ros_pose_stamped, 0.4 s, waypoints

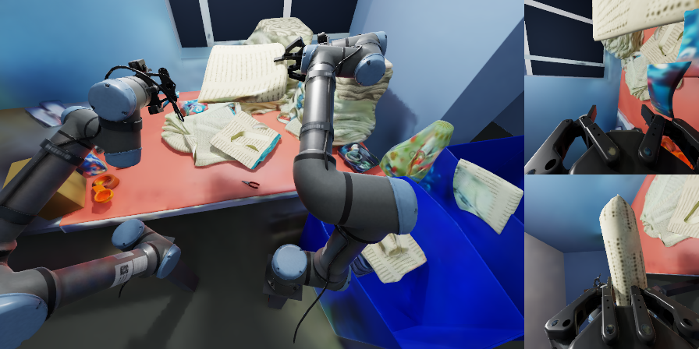R 503 -179 662, 0 97 -25, -1 -25 -97, 29. L 351 207 631, 87 31 -38, -32 -22 -92, 87. Camera -233 -245 980, 62 10 -78, 16 -99 0
right_pose: {position: {x: 0.5034, y: -0.1786, z: 0.6615}, orientation: {x: -0.789, y: 0.003, z: 0.001, w: 0.614}}
right_gripper: {position: 0.0289}
left_pose: {position: {x: 0.3513, y: 0.2066, z: 0.6307}, orientation: {x: -0.702, y: 0.445, z: -0.343, w: 0.438}}
left_gripper: {position: 0.0869}

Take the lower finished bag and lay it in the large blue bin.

right_pose: {position: {x: 0.4706, y: -0.2300, z: 0.7144}, orientation: {x: -0.797, y: 0.019, z: -0.011, w: 0.604}}
right_gripper: {position: 0.0000}
left_pose: {position: {x: 0.3385, y: 0.2614, z: 0.6829}, orientation: {x: -0.780, y: 0.437, z: -0.230, w: 0.383}}
left_gripper: {position: 0.0876}
